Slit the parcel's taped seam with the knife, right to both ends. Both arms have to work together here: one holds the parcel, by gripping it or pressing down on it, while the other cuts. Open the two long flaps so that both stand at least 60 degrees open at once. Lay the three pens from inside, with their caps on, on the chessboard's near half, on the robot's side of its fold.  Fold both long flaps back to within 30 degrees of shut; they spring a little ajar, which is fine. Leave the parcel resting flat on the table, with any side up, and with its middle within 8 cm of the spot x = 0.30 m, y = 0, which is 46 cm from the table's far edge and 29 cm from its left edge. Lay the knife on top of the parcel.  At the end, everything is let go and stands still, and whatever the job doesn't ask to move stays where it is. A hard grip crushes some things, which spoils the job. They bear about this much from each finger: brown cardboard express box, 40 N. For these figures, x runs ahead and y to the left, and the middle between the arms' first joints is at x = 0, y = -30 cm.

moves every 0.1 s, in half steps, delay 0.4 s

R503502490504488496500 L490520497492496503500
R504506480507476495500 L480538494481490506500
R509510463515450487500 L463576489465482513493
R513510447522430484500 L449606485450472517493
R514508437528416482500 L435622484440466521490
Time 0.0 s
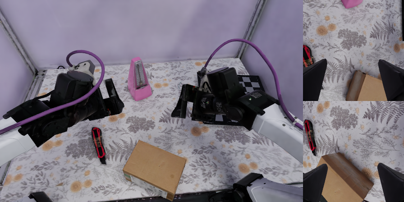C550 R526632352452568555587546519084 L465618350525554581593464496084

R513510429528408480500 L432624478438464520494
R511514425528404480500 L432618476438464518491
R511516425528402480500 L436610474440464517495
R513518423528400480500 L448590477449468513494
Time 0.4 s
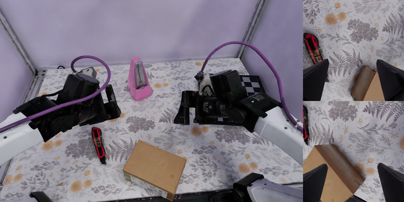C550 R527634347445568548583538541084 L459631349513571570596473511076

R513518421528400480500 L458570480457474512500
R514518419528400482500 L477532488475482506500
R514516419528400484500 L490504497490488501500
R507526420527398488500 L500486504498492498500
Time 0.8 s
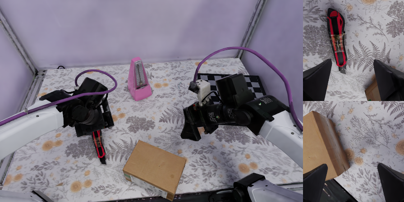C550 R529636337436571530561523576084 L449651347492589544594492533067

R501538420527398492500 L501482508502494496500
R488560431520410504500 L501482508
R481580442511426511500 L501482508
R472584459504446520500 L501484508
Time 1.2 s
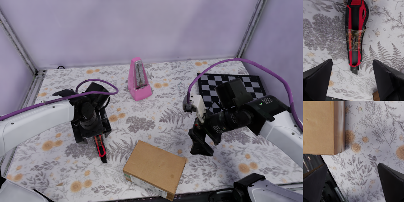C550 R532640329435575513530510595084 L446658344487593533592499539065

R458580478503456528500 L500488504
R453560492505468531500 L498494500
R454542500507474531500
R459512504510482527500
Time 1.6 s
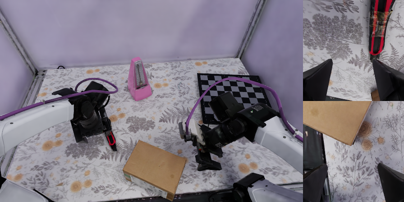C550 R533653318437577490489504599084 L446656345487593534591498540065

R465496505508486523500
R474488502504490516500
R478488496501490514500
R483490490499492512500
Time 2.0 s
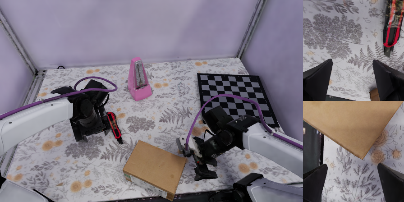C550 R530664316433573483478503598084 L446656345487593533591498541065

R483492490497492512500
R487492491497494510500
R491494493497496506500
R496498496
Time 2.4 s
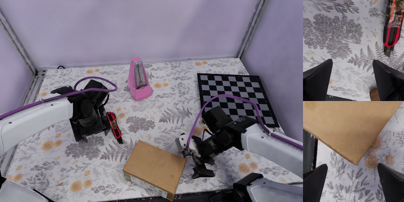C550 R528664317431571484476499597084 L446656345487593533591498541065

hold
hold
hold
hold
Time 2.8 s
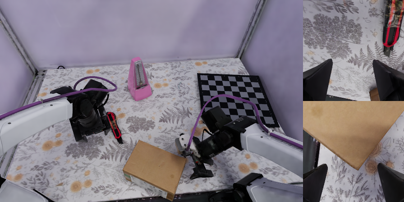C550 R526662316429568482474498597084 L446655345487593534591497541065

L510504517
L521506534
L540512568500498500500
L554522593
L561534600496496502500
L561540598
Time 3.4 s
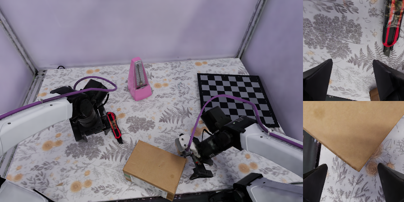C550 R526662316429567481473499596084 L447655346488593535591497541065

L546552567498496502500
L529566537
L515570509
L510570501
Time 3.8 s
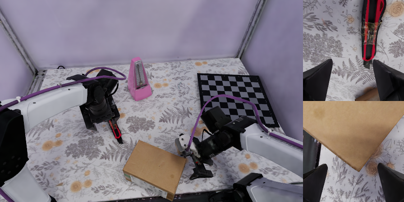C550 R526662316429567481473499596084 L454657362487593534590497543065

L507568495
L503566488496500504500
L503554486496500504500
L503544486496500504500
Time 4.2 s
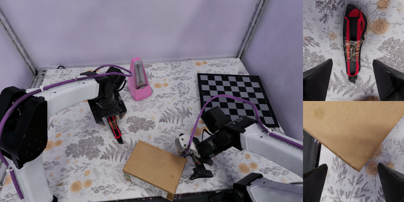C550 R526662316429567481473499596084 L457662368488593535590495544065

L503536486493500505500
L501536484493500505500
L500536482491502505500
L500534482493502505500
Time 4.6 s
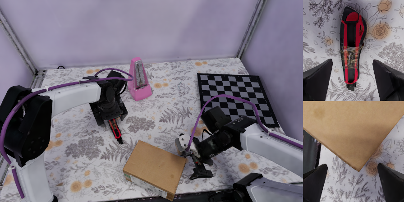C550 R526662316429567481473499596084 L458666368488593536589494544065

L499532484493502505500
L499522486495502506500
L498508496
hold
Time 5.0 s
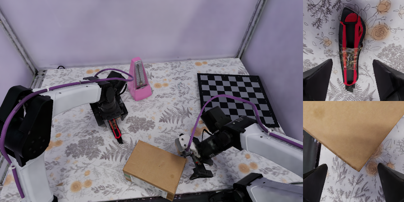C550 R526662316429568481473499596084 L458667368488593536589494545065

L496498504
L496498502
hold
hold
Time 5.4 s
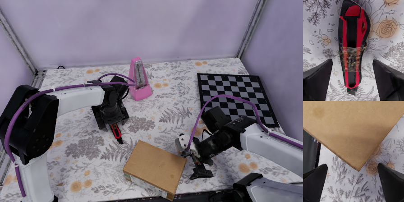C550 R526663316429568481473499596084 L458671366487593533590497544065

hold
hold
L500498500500498498460
L500498500500498498460
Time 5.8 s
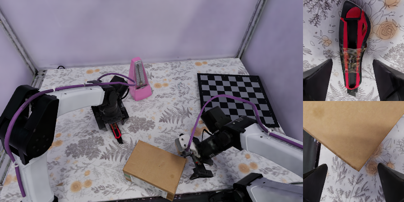C550 R526663316429568481473499596084 L458671366486593533590498544065

L500498500500498498460
L500496500500500500466
L500496500500500500466
L502498500500500500466
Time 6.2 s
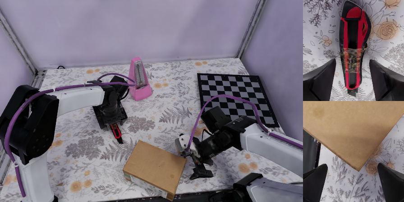C550 R526663316429568481473499596084 L458671366486593533590498544044

L502492500500502500490
L504488500500504500490
L512462497500518500490
L524438496500530500490
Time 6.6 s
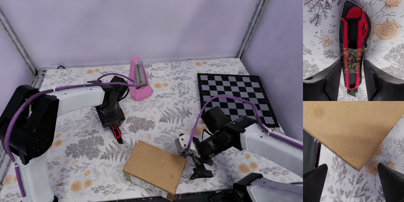C550 R526663316429568481473499596084 L458671366486593533590498544034

L549430494500560500490
L572422499502584496490
L592432505505604494490
L596444503505612494490
L594454505505616494490
L596462507507618493490
L597466511507620493490
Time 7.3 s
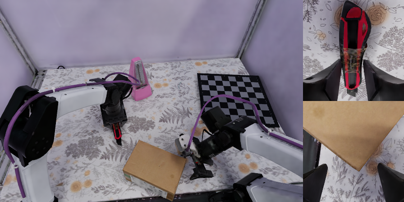C550 R526663316429568481473499596084 L463667364491594533597501523034

L601474513507620493490
L603482514505622492490
L602490509503622494490
L598494505501622494490
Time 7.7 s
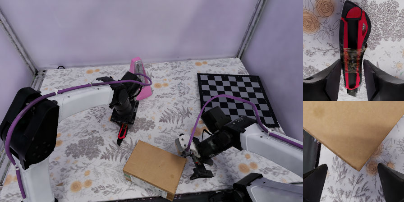C550 R526663316429568481473499596084 L475663362510595531595500467034

L594494503501622494490
L595494499501624494490
L593494497499624494490
L591496494499624494490
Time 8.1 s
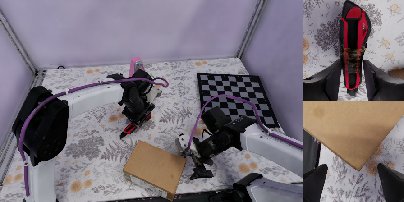C550 R526663316429568481473499596084 L488662364525594522566500424034

L589498490497624494490
L578514487495614493490
L568526482492606495490
L548534478492582495490
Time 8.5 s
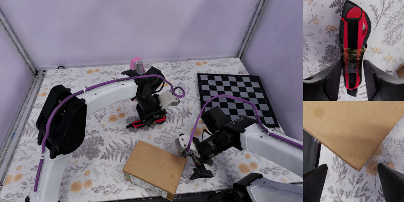C550 R526663316429568481473499596084 L500663366532595506518500402034

L534534477490562495490
L522522476491542493490
L524506482493528489490
L522500484495518489490
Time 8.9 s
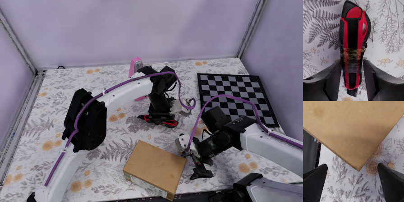C550 R526663316429568481473499596084 L510667368530595491472500404034

L522498484495514491490
L520498484493512491490
L518498482493510491490
L520498484493510491490
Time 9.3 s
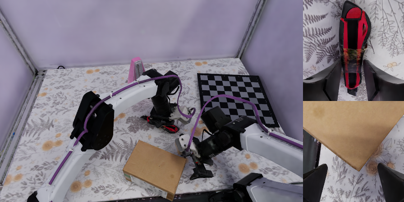C550 R526663316429568481473499596084 L511671367528595487460499408034

L517500486493508491490
L515500487495506493490
L509498493496504496490
L504496498
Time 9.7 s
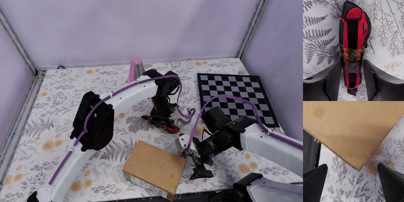C550 R526663316429568481473499596084 L511670366529595486458499409034

L502496502
L500496504
L500498504
L498500504
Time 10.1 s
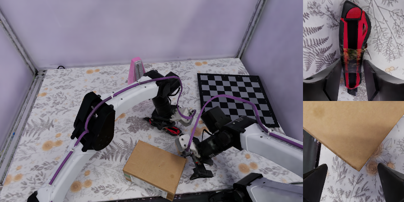C550 R526663316429568481473499596084 L513671364531593482455498411034

L498500504
hold
hold
hold
